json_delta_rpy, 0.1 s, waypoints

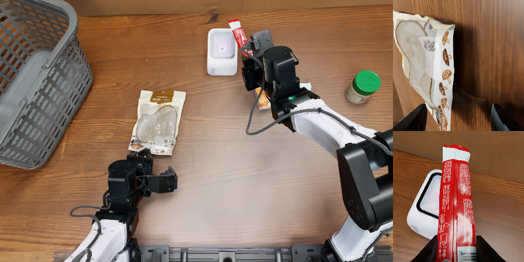R 497 -66 153, 82 29 -50, 34 -94 0, 30. L 254 218 42, 75 -12 -65, -65 10 -76, 51. Camera 24 34 915, 34 5 -94, 0 -100 -5

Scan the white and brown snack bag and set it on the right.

{"right": {"position": {"x": -27.9, "y": -59.6, "z": 2.8}, "rotation": {"roll": -0.2, "pitch": 0.8, "yaw": -5.2}, "grip": 0.25}, "left": {"position": {"x": 10.7, "y": -1.0, "z": -3.3}, "rotation": {"roll": -0.5, "pitch": -1.2, "yaw": 0.0}}}
